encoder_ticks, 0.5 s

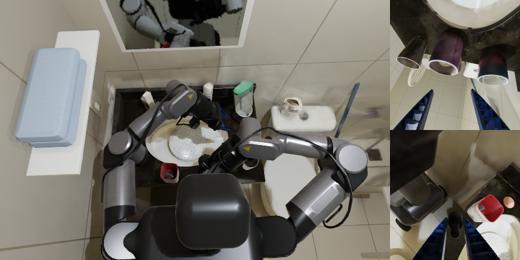R joints -91 -75 68 -130 50 -59 20, 192 -13 215, -32 55 -77, 69 70 21, 24. L joints -89 26 -55 -59 -72 -72 125, 434 -138 175, -12 -62 -77, 98 6 -20, 57. Camera 40 -3 1106, 37 0 -93, -4 -100 -2
1010,1195,2824,571,2617,1382,2276,24,1033,2342,1422,1382,1229,1232,3475,57

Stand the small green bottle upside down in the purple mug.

920,1365,2886,671,2696,1352,2415,0,1061,2405,1414,1314,1273,1287,3475,60
